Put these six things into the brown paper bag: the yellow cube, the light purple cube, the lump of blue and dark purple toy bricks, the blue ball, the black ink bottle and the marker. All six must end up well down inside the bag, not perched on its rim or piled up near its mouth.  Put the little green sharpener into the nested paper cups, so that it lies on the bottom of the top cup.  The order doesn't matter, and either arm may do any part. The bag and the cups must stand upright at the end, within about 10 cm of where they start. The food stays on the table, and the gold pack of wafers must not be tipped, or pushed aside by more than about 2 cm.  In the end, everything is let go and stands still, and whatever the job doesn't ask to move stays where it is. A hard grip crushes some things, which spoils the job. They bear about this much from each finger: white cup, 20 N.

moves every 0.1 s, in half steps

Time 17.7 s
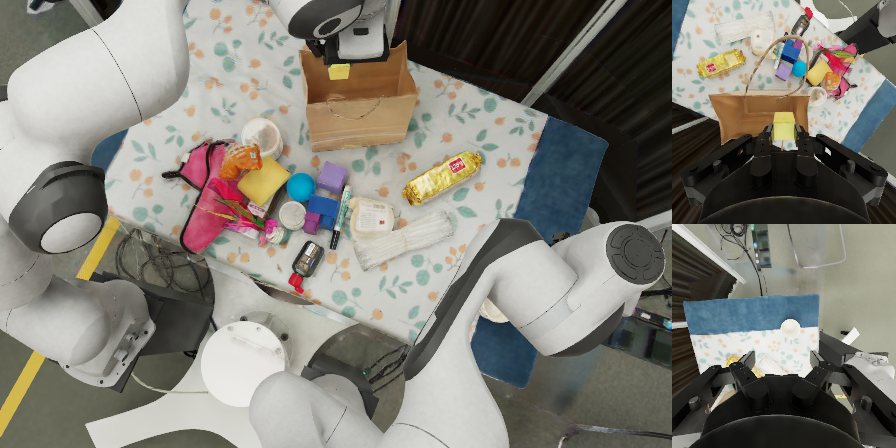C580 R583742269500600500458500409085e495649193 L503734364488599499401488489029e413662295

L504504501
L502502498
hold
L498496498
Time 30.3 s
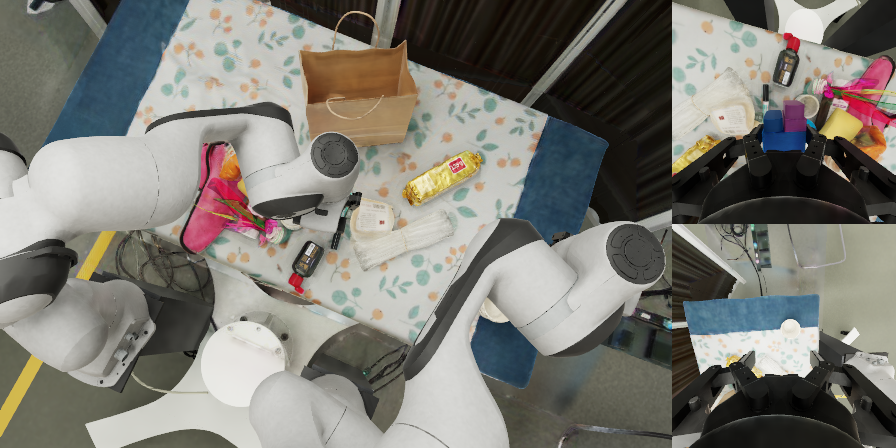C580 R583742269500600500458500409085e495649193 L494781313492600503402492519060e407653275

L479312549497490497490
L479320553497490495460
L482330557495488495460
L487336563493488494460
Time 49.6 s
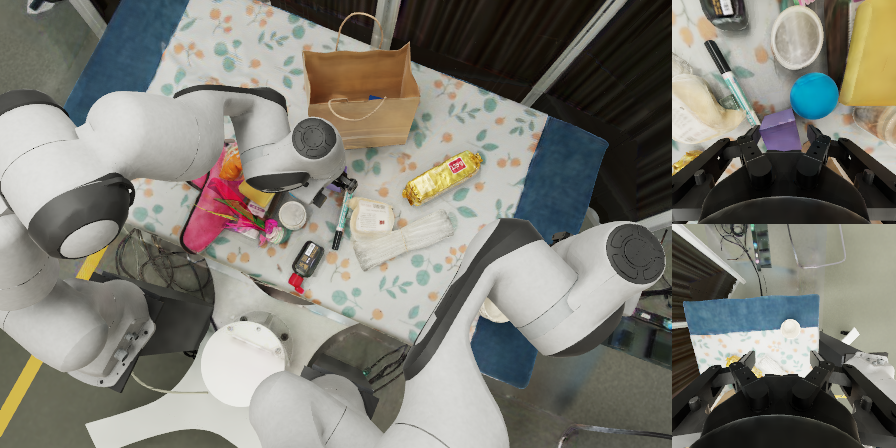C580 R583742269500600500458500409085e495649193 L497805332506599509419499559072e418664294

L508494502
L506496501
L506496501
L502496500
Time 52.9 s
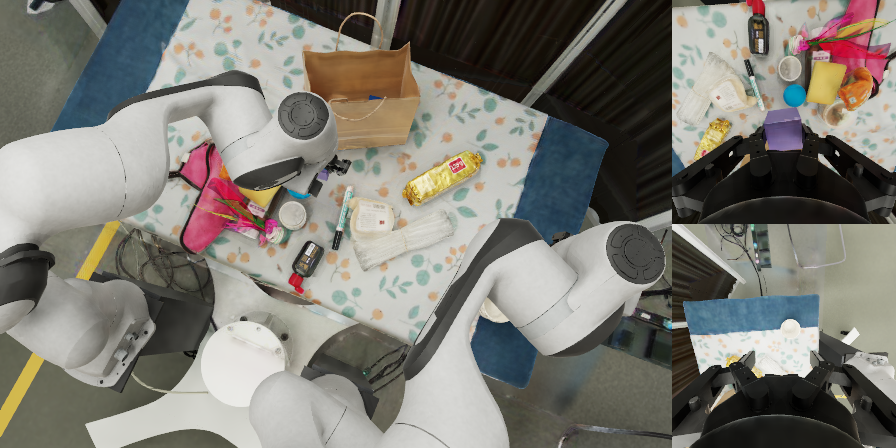C580 R583742269500600500458500409085e495649193 L491769330501599511410496543048e401650271

L451326502492460509490
L466328513490456508490
L492334537488454508490
L511340555486454507490
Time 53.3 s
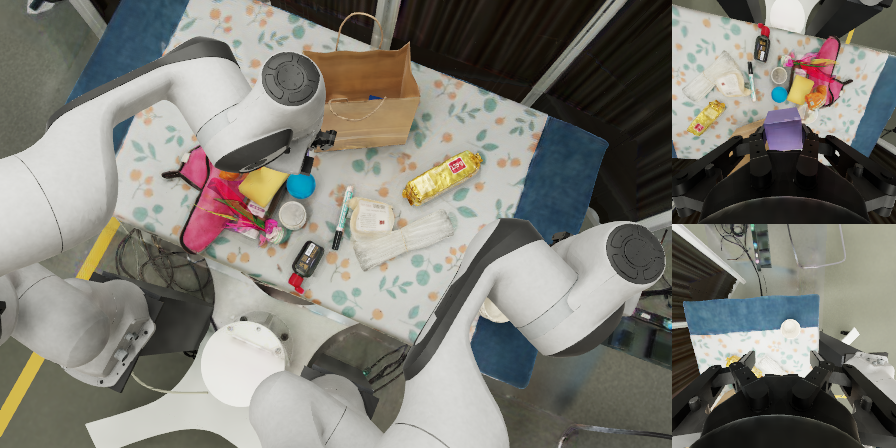C580 R583742269500600500458500409085e495649193 L483746332494599511404491525048e393648259

L544364581483456504490
L569386600483458504490
L597432621481464504490
L618472638480468506490
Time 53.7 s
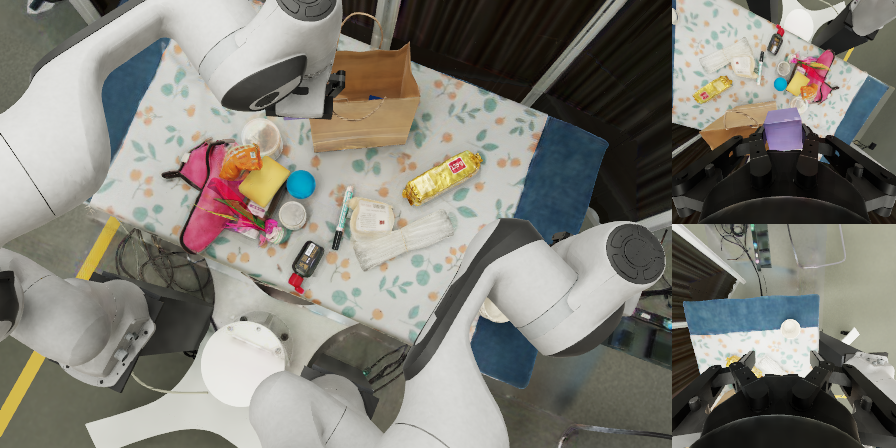C580 R583742269500600500458500409085e495649193 L488722344490599507401490501048e398650269

L623524634481476504490
L621556622483484504490
L600576589485492503490
L577576559489496502490
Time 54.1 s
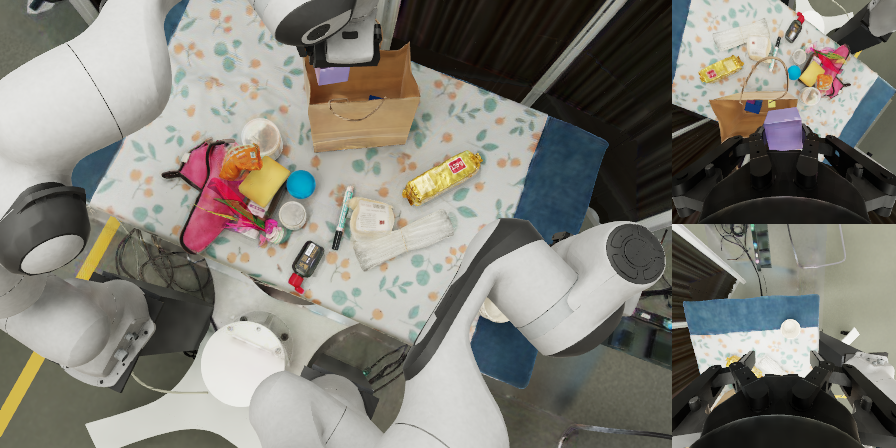C580 R583742269500600500458500409085e495649193 L501729361488599501401488492048e411659289

L551556531491498502490
L531534517
L518512510
L513500507
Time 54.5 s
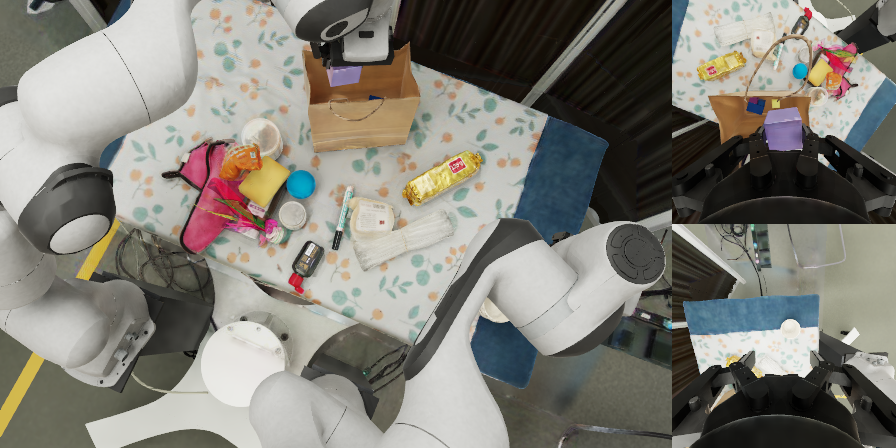C580 R583742269500600500458500409085e495649193 L505735363487599499401487491048e415663295

L511498506
L509498506
L509500504
L509502504
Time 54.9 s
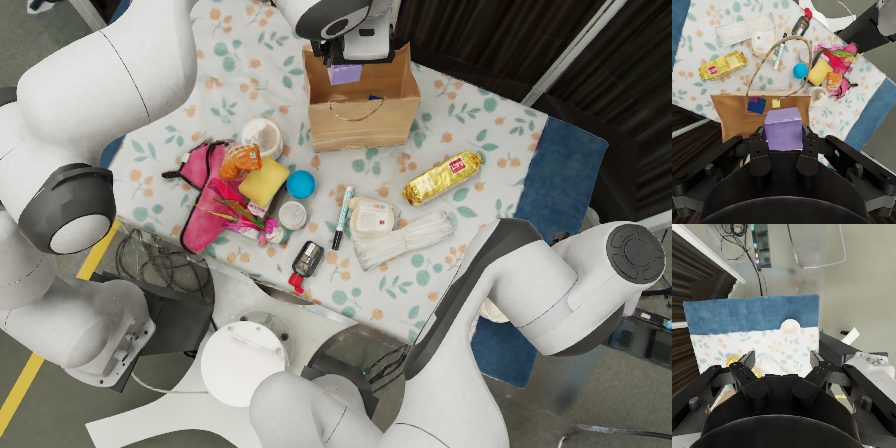C580 R583742269500600500458500409085e495649193 L505734364487599499401487491048e416664295

L509506504
L507508504
L505506503
hold
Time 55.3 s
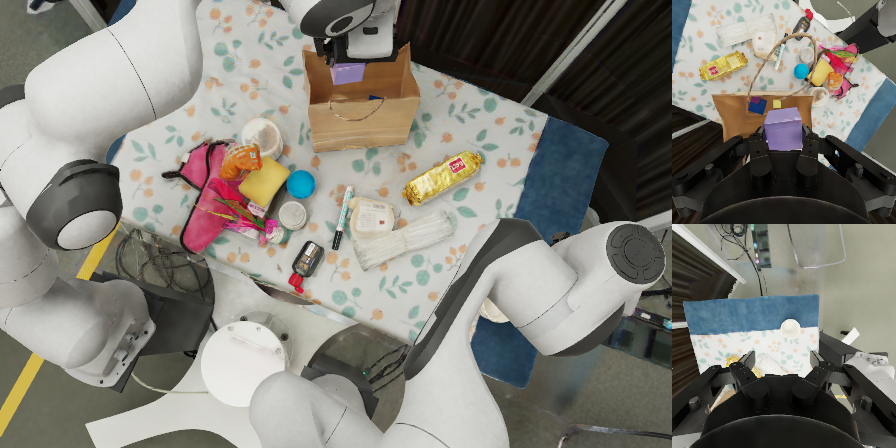C580 R583742269500600500458500409085e495649193 L506735364487599498401487491048e417665296

hold
L498496500
L497494497
L497496497
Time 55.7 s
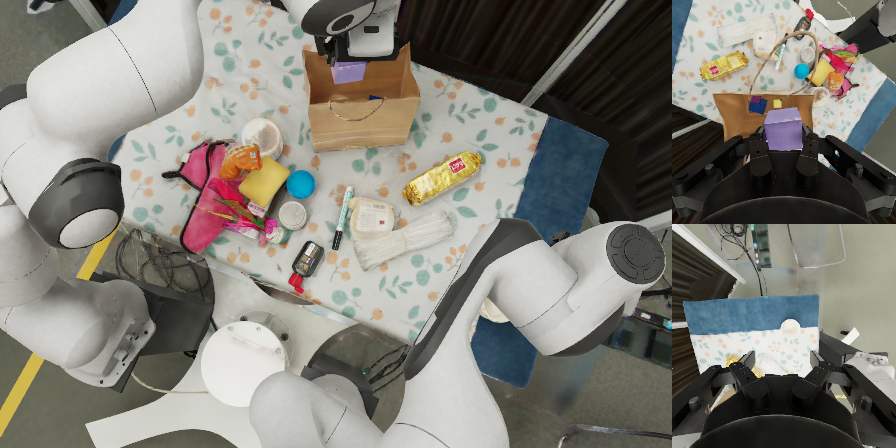C580 R583742269500600500458500409085e495649193 L507735365487599498401487491048e417665297

L497498497
L497498497
L497498497
L497498497
L497498497
L497508497
L498518498
L500546498
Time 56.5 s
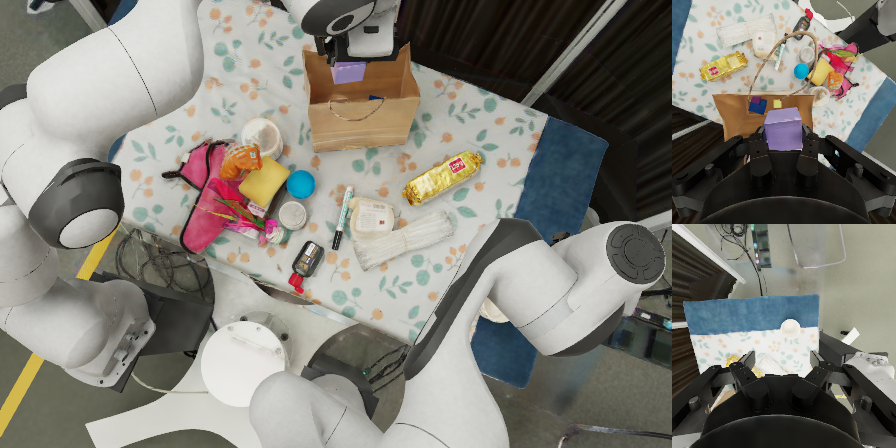C580 R583742269500600500458500409085e495649193 L507735364487599497401487492048e417665297

L502574500
L504608501
L503634503
L501650504
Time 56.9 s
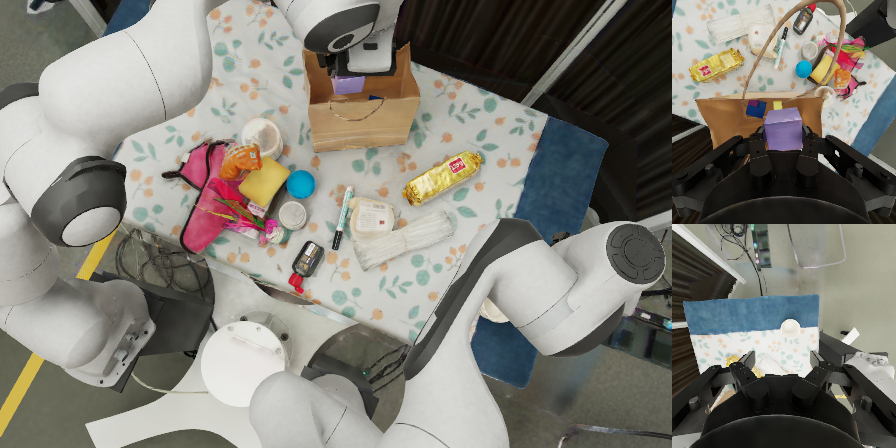C580 R583742269500600500458500409085e495649193 L507748364486599498401486494048e418666298

L501654504
L501644504500494498490
L502630502503494497490
L502608502503494497490
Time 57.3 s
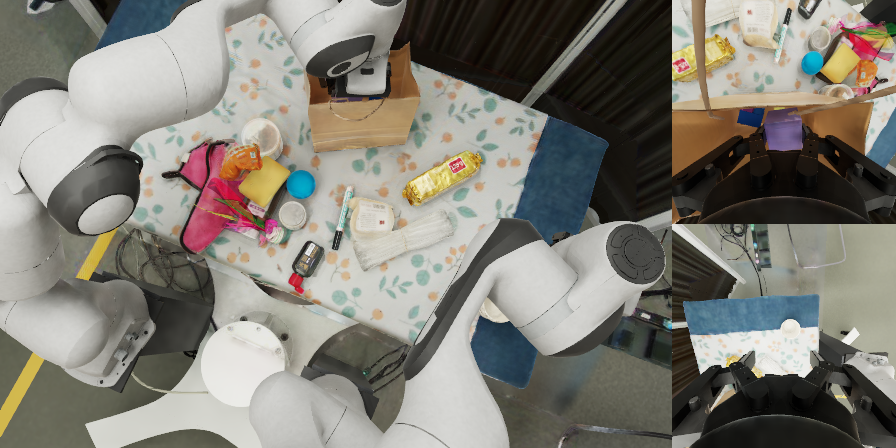C580 R583742269500600500458500409085e495649193 L506769364487599497401486495048e420670301

L502588502503494497490
L498564502502492498514
L496546499502492498510
L498530502504492499510
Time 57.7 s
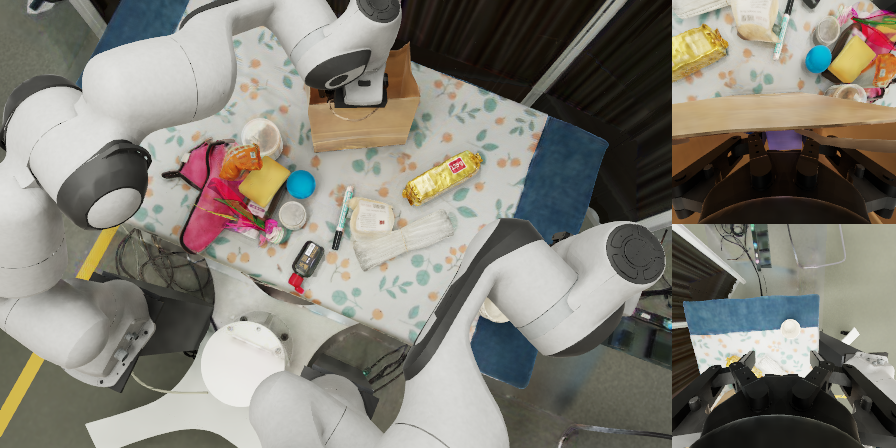C580 R583742269500600500458500409085e495649193 L506777363487599497401486495055e421672303

L500518502504492499507
L502514502504492499500
L502512502503494497500
L501512504503494497500
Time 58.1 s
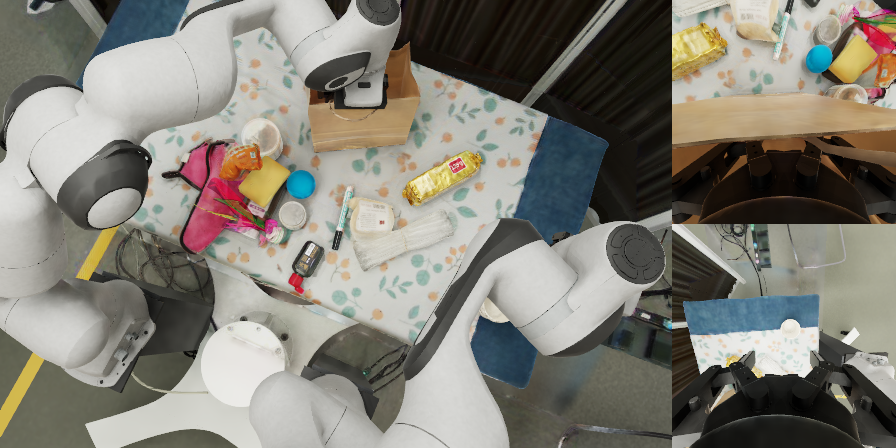C580 R583742269500600500458500409085e495649193 L506778363487599497401487495058e421672303

L501512504502494498500
L500510502502494498500
L500508500
L502506500
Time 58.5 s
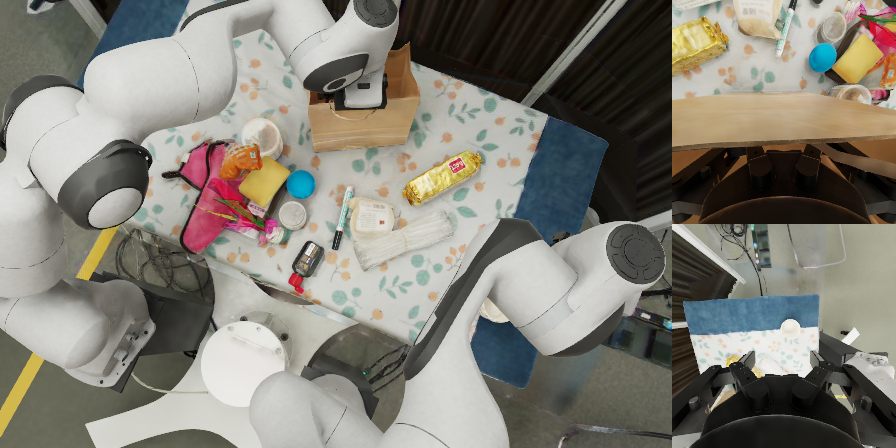C580 R583742269500600500458500409085e495649193 L506779363488599498401487492058e421672303

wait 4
L500488500
L500478500
L500446502
L500416502
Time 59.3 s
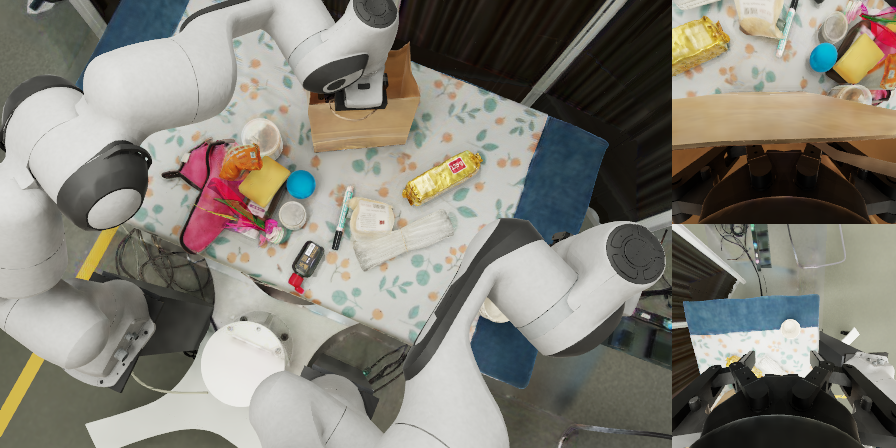C580 R583742269500600500458500409085e495649193 L506778364488599499401488492058e420671302

L498374500
L499342496
L500326490
L501326484494502499500
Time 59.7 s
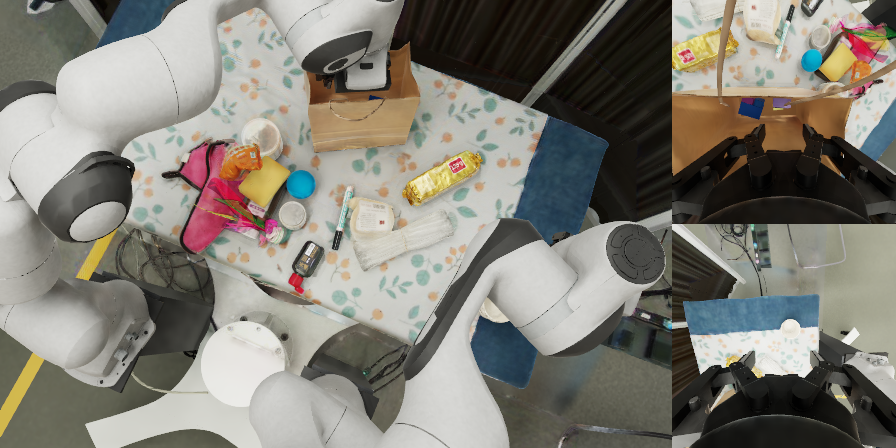C580 R583742269500600500458500409085e495649193 L505757366487599502401487490058e417666298

L487348456493492496500
L472372431493480494500
L452404398496454491518
L433424371500430490518
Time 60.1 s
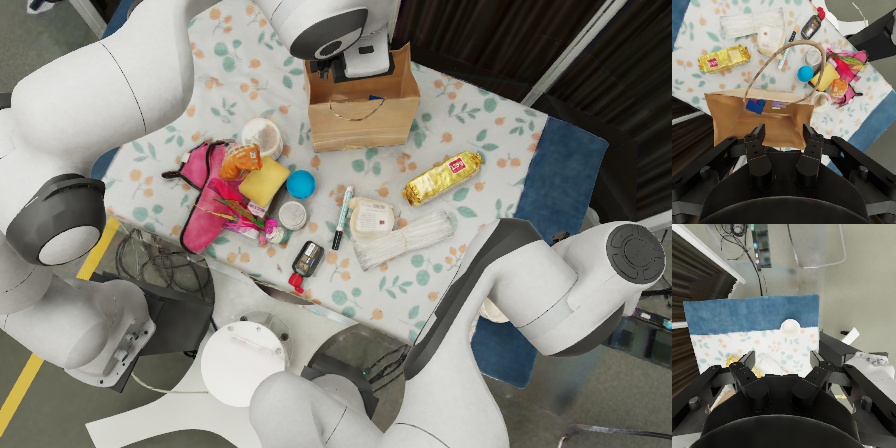C580 R583742269500600500458500409085e495649193 L504738359490599501404490475064e412659289

L420458358504416491517
L412484357508410490506
L418522368512408492500
L424550377514406493500
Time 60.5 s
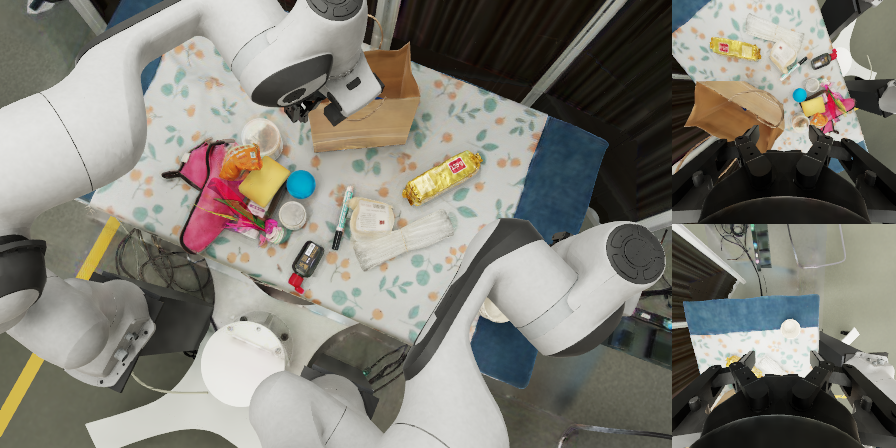C580 R583742269500600500458500409085e495649193 L494734341493600503425496434076e401651273

L439578395513406495500
L454594410513406495500
L466608431513406499500
L474614448514406501500
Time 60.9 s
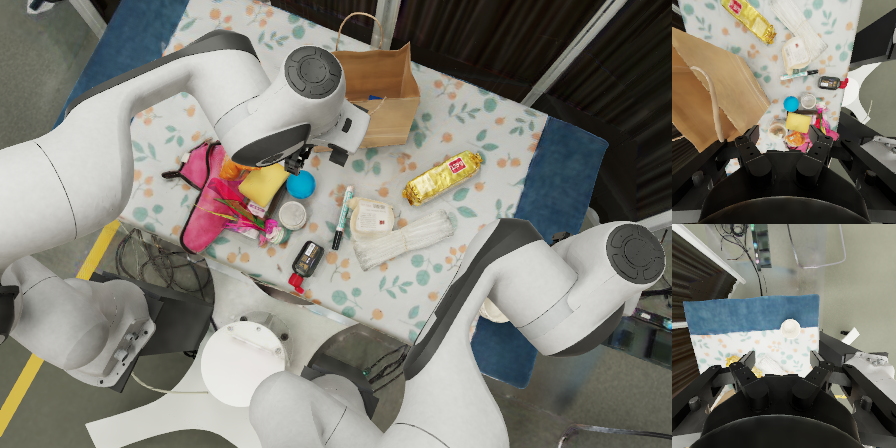C580 R583742269500600500458500409085e495649193 L488748329491599508466504406076e396648264

L480620467515408505500
L489626477515408507500
L498642489510410508500
L507656497508412510500
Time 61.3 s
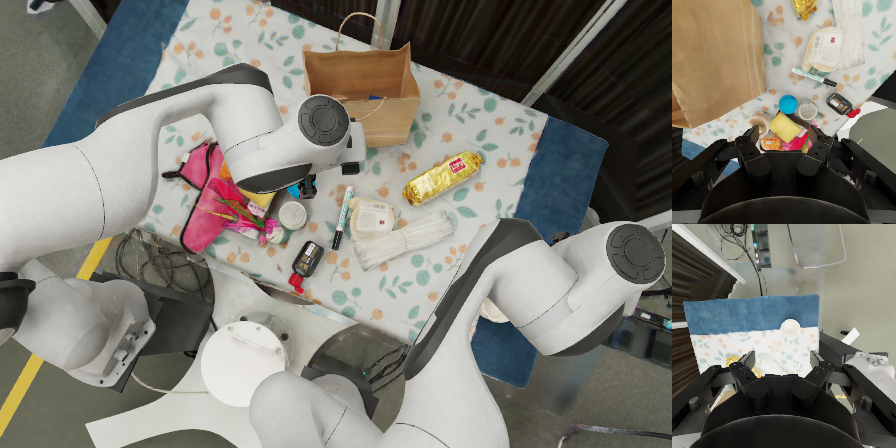C580 R583742269500600500458500409085e495649193 L484765325483598511514514402076e400650268

L511658504504428509500
L513654507501442506500
L514628509497466503500
L513604515497482503500
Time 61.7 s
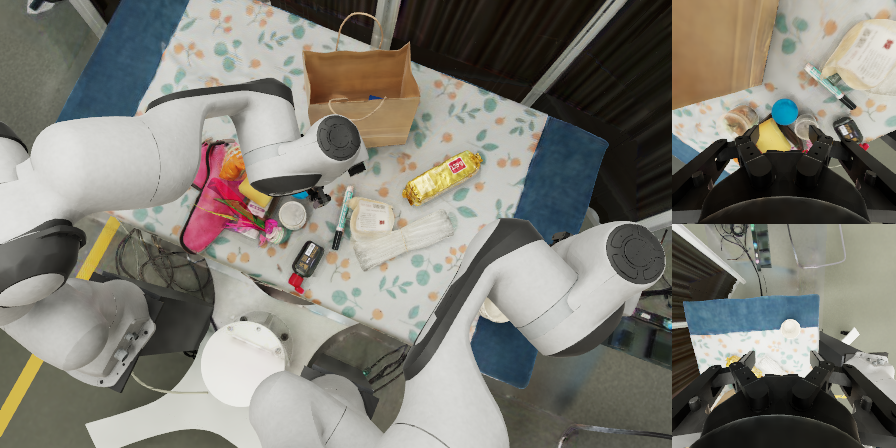C580 R583742269500600500458500409085e495649193 L483785325478597508539517409076e409655280

L513568515498492502500
L512542513
L512520511
L512506509
